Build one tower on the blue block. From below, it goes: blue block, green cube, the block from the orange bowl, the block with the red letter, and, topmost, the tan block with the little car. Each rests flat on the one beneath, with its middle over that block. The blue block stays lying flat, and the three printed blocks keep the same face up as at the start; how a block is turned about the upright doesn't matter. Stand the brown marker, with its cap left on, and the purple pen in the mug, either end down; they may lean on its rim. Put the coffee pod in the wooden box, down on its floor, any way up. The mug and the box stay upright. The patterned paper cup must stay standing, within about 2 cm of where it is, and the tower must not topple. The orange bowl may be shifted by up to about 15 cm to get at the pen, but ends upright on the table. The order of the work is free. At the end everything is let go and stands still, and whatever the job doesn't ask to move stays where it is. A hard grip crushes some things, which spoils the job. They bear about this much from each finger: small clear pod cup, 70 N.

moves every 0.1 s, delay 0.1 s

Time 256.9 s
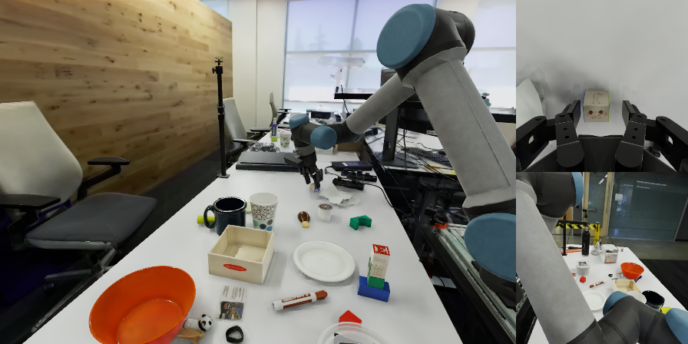C519 R560607495529594518450499587050

R502502495499500500460
R501500495499500500460
R501500495499500500460
R501501495499500500467
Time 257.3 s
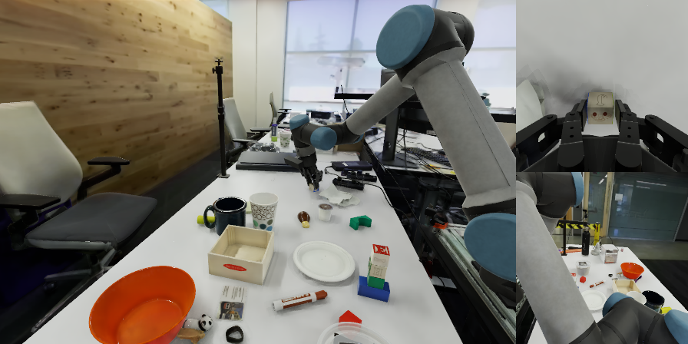C519 R561607495529594517450500587031

R501501496499500500472
R501501496499500500472
R501501496499500499472
R501501496
R501501496
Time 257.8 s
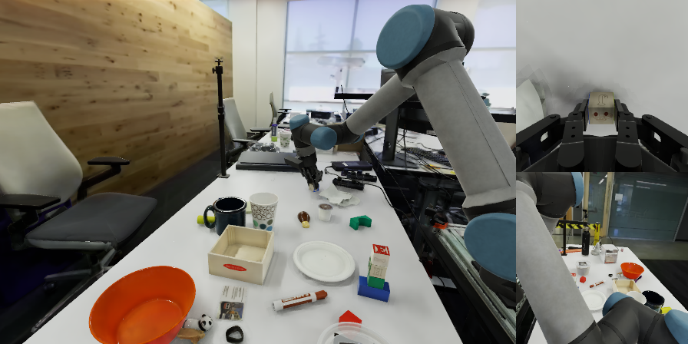C519 R561607494530594517450500587028

R500501497
R500501497
R500501498
R498493497
R496485496
R495465495
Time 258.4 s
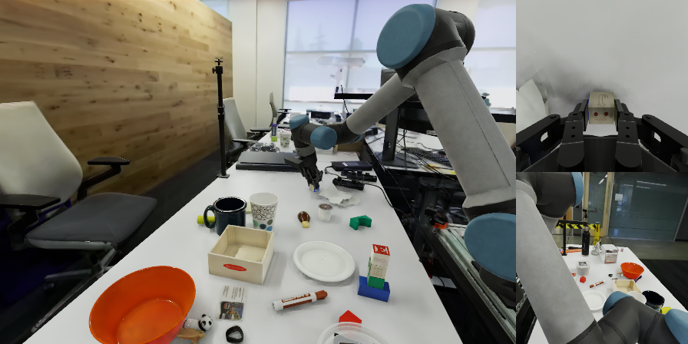C519 R561606494530594516450501587028

R496450497
R497434490501498501490
R497430483501496501490
R497434465501493501490
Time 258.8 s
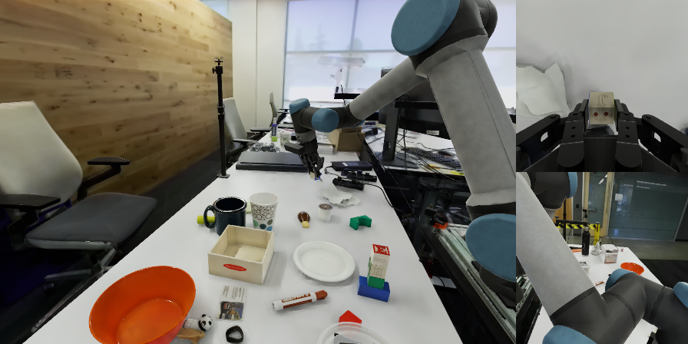C519 R560589491530594516449501586028

R499444453501492500490
R500458439501490500490
R500466434501489500490
R500478428500488500490
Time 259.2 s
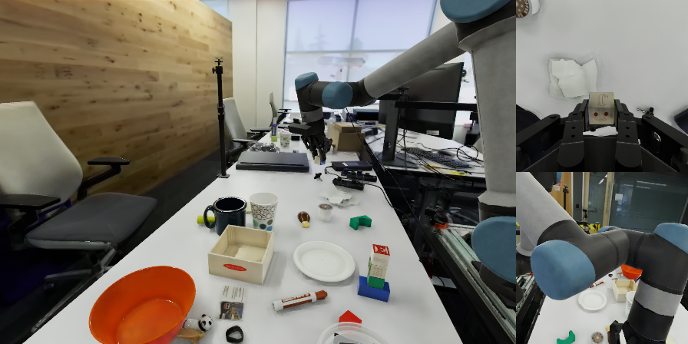C519 R560570474527594520441500581028

R500483427500488500490
R500491426500489500490
R500494426500489500490
R500498425500488500490
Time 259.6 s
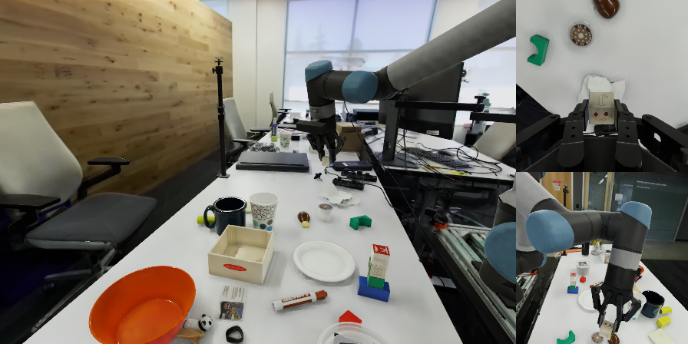C519 R560565448524594524430500571028

R500499425500488500490
R500500425500488500490
R500500426500489500490
R501500425500488500490
